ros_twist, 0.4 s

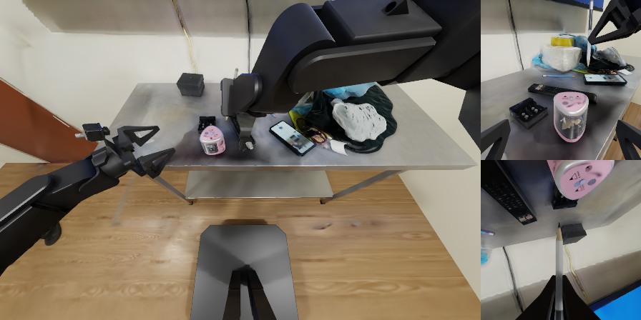R 522 47 194, 67 41 -62, -28 91 30, 6. L 450 235 134, 64 -76 -3, -76 -65 1, 98. Base. Camera 220 25 423, 50 0 -87, 0 -100 0

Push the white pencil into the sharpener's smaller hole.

right_twist: {linear: {x: -0.067, y: 0.066, z: 0.002}, angular: {x: -0.29, y: -0.40, z: 0.49}}
right_gripper: {position: 0.000}
left_twist: {linear: {x: 0.000, y: 0.000, z: 0.000}, angular: {x: 0.00, y: 0.00, z: 0.00}}
left_gripper: {position: 0.100}
cmd_vel: {linear: {x: 0.000, y: 0.000}, angular: {z: 0.000}}
